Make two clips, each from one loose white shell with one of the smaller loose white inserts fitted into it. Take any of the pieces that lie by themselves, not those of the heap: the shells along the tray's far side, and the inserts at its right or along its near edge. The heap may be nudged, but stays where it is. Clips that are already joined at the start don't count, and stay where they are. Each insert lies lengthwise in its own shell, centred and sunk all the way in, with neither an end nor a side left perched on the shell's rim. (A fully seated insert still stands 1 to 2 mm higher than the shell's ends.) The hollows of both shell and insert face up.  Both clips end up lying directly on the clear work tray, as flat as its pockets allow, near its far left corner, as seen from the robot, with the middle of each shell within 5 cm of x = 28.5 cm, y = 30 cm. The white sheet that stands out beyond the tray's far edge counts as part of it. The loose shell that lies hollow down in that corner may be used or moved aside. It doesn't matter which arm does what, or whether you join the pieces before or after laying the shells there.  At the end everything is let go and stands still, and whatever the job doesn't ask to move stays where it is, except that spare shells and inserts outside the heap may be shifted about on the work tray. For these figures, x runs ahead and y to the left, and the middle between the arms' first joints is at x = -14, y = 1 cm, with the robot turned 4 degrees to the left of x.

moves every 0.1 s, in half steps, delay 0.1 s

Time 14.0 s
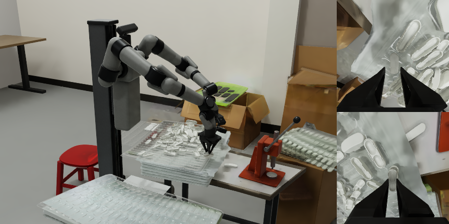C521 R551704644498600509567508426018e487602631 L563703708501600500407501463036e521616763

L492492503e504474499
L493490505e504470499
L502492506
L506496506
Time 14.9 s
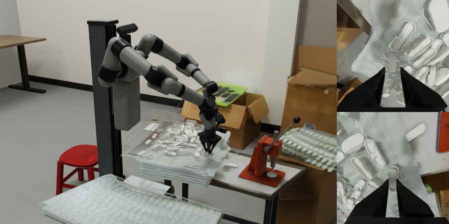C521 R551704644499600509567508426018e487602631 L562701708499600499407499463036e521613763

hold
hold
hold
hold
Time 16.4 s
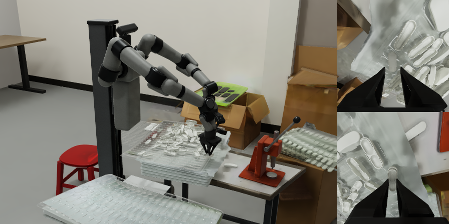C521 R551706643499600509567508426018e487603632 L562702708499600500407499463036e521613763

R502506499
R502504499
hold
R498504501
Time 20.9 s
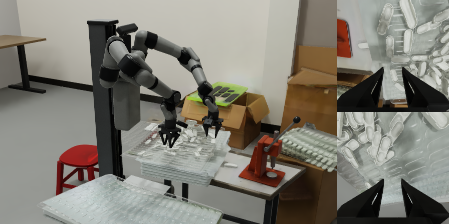C521 R496693639488599494570504428041e459585611 L557695669494599491410499543044e524601740

R455500487494500502500 L487504464499526503500
R451498484492500501500 L489506457498534501500
R432504489 L486510443498540501500
R439508486 L478512434499542503500
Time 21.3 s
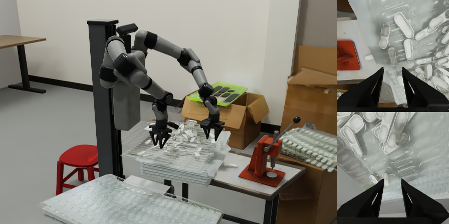C521 R484694637485598491570504428041e454584609 L556694659493599490421501561044e524601735

R471504489 L485508459501524502500
R486504490 L486512467501514504500
R490508491 L490516465501512502500
R485510493 L489518464501512502500
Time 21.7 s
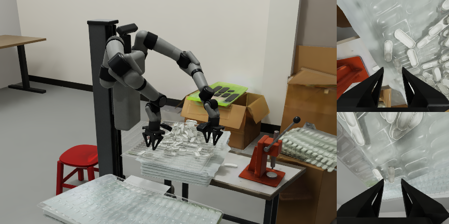C521 R479695636485598490569503428041e450584608 L555696651492599490429501571044e523604727

R487508494 L483514470501512504500
R494508496 L488514479501506502500
R498510494 L495518491
R496510495 L495520493
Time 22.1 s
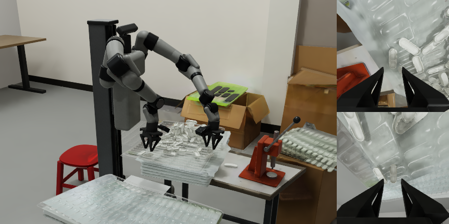C521 R476697636485598491569504428041e449585608 L552699646490599490432501574044e522607722

R500508494 L497516492
R502506493 L497512492
R504506492 L496508495
R504508492 L496510499
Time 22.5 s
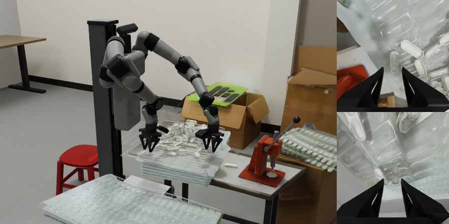C521 R475698637485598491569504428041e449586608 L552701644490599490432501573044e521609721

R505510492 L498512501
R504512492 L499514503
R505510492 L499510503
R506504494 L500504500
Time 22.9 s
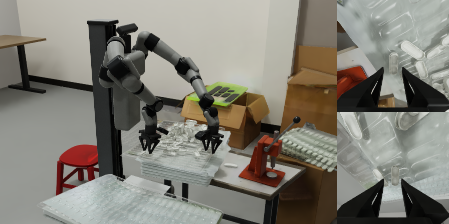C521 R475700636485598491568504427041e449587607 L552703644490599491432500573044e521610720

R505502492
R505500492
R506500494
R506500494
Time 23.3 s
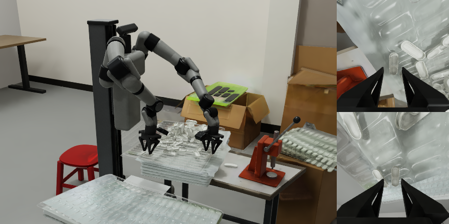C521 R475700636485598491569504427041e449587607 L552703644490599490432500574044e521610720

R504500494
R503500497
hold
hold
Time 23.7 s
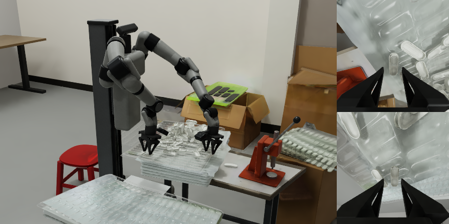C521 R475700636485598490569503428041e450587607 L552704644490599491433500574044e521610720

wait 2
R506504498497498497493 L496504499500500500495
R509506497495498493493 L496508499500502500495
R506506498 L494508500
R498508501 L497508499
R498510501500502500500 L497512499
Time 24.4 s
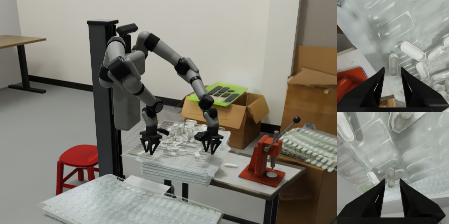C521 R477701634489599487570498428034e450588607 L551704644490599491433500574039e521610719

R496510501 L497514499
R497506503 L500510500
R497504503 L500506500
R497502503
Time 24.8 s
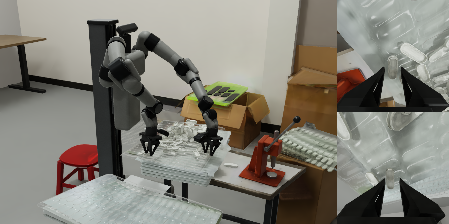C521 R477702634490599487569498428034e450588607 L551706644489599491433500574039e520611719

R497502503
hold
hold
hold
hold
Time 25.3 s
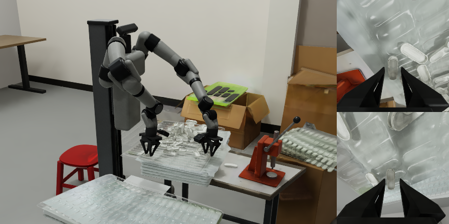C521 R477702634489599487569498428034e450589607 L551707644490599491433500575039e520612719

hold
R497502503 L501502502
R496504506 L501504502
R496504506500500500476 L501504502500500500477
R497502503500500500476 L500502500500500500477
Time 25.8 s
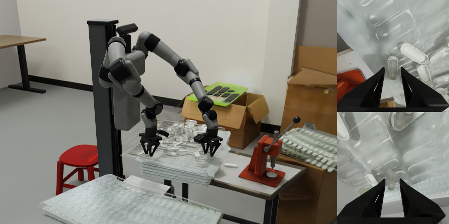C521 R476703635490599487569497428023e450589607 L551707644490599491433500574028e520612719

R497500503500500500487 L500500500500500500487
R495500504501500502494 L500500500500500500494
R495500504501500502494 L500500500500500500494
R495500504501500502494 L500500500500500500494
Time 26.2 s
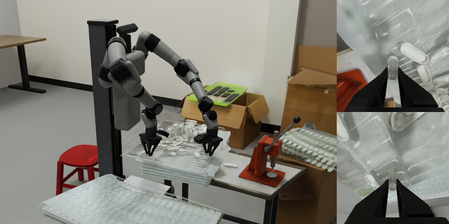C521 R477703635491599486570497428017e451589607 L551707644490599491433500574023e520612719

R496490501501500502504 L500492500500500500504
R496482501 L500482500
R503472503 L504468516
R509466501 L510456533500496500500
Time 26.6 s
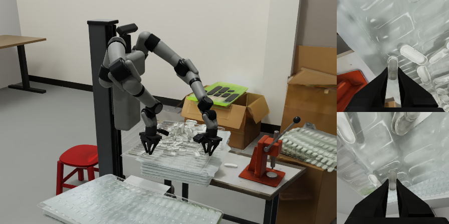C521 R477701636490599487570498429017e450588607 L549704643489599490435501576023e521610721

R522468503503496501500 L524464561502490499500
R532472507504492501500 L532474576504486499500
R537476503501490497500 L527482573504486501500
R543480506501490497500 L524484572503484501500
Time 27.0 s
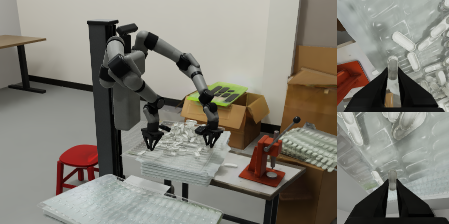C521 R480696637489599490572500430017e451585608 L553699655490599490430500571023e523604730

R546484511502488499500 L524486572500484500500
R553484511501486497500 L527490580500482500500
R537488502499492498500 L521494558502486499500
R537490502502492499500 L518494555502488499500
